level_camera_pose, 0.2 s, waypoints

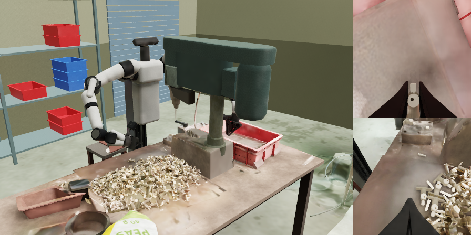R -213 722 1557, 51 46 73, 82 0 -57, 0. L 319 750 1763, -35 93 -12, -37 -2 93, 12. Camera 832, 0 34 94, 100 0 0
R447680639551546573582500443000 L580688691465593488463498593012

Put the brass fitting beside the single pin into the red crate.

R447680639551548572582501442000 L578695688463592486465500593000
